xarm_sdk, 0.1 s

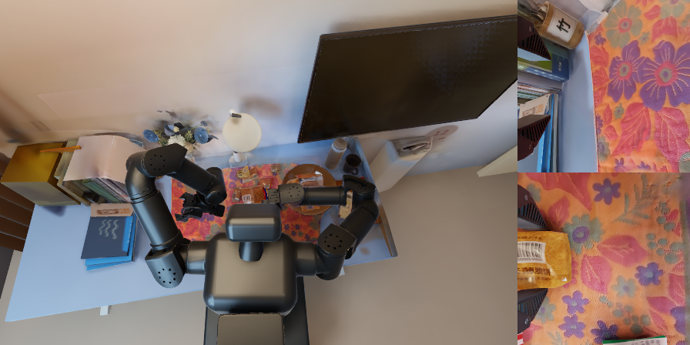R 307 -70 14, 19 1 -98, -9 100 0, 71. L 269 327 178, 31 63 -71, -95 22 -23, 67. Camera -154 -27 1282, 47 1 -88, 0 -100 -1
right.set_servo_cartesian([306.8, -69.7, 13.9, -179.8, 11.2, -174.9])
right.set_gripper_position(558)
left.set_servo_cartesian([269.2, 327.1, 177.6, -162.5, 41.5, -91.0])
left.set_gripper_position(530)

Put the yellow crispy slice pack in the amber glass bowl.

right.set_servo_cartesian([306.7, -69.7, 13.9, -179.8, 11.2, -174.8])
right.set_gripper_position(507)
left.set_servo_cartesian([269.1, 327.2, 177.5, -162.5, 41.6, -91.1])
left.set_gripper_position(541)
